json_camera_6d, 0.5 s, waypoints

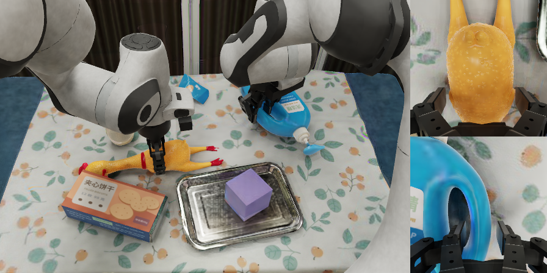R 140 -58 1008, 0 65 76, -84 41 -35, 35. L -111 48 929, 0 65 76, 19 75 -64, 78. Camera 766, 0 -65 -76
{"right": {"position": [0.140, -0.058, 1.008], "rotation": [0.537, 0.639, -0.551, -0.843, 0.406, -0.352], "gripper": 0.035}, "left": {"position": [-0.111, 0.048, 0.929], "rotation": [0.983, -0.139, 0.123, 0.186, 0.746, -0.640], "gripper": 0.078}}

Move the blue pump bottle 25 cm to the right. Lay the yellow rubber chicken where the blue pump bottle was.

{"right": {"position": [0.141, -0.059, 1.008], "rotation": [0.536, 0.639, -0.551, -0.844, 0.406, -0.350], "gripper": 0.000}, "left": {"position": [-0.111, 0.048, 0.928], "rotation": [0.983, -0.139, 0.122, 0.185, 0.746, -0.640], "gripper": 0.034}}
